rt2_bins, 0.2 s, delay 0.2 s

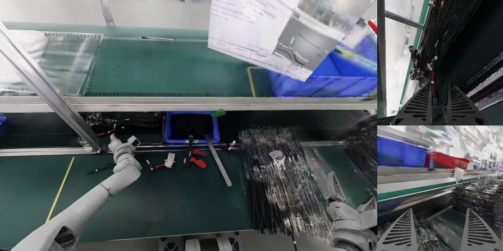R 254 -500 293, 70 -70 -14, -71 -70 0, 119. L 625 507 73, 73 49 -47, -28 -41 -87, 36. Camera 160 149 830, 58 -8 -81, -6 -100 6

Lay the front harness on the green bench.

0 128 128 128 128 128 128 2 128 128 128 128 128 128 180
